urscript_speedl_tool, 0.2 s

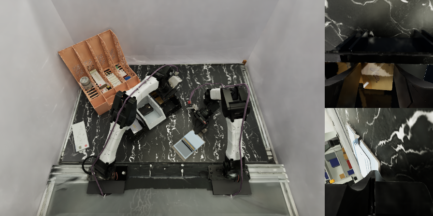R 171 949 409, -70 51 -50, 40 86 32, 0. L -9 919 630, 25 92 29, 61 8 -79, 53. Camera 962, -2 86 51, 100 2 0

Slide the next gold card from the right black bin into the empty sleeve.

speedl(in_tool([0.000, 0.000, 0.000, 0.00, 0.00, 0.00]), a=5) # right
rq_move(255) # right
speedl(in_tool([-0.004, -0.002, 0.003, 0.01, -0.01, 0.00]), a=5) # left
rq_move(119) # left
